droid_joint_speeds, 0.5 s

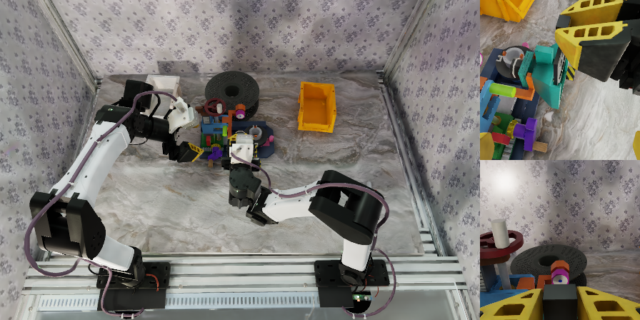R joints 63 105 48 61 64 -2, 326 -1 211, 100 -2 3, -2 -100 -3, 18. L joints -12 86 77 -53 49 55, 310 117 239, 16 -79 -59, -98 -20 1, 80. Camera -161 -6 947, 49 1 -87, -1 -100 -1

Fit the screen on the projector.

[0.01, 0.08, 0.00, 0.07, 0.01, -0.09, 0.84, 0.00, 0.00, 0.00, 0.00, 0.00, 0.00, 0.14]
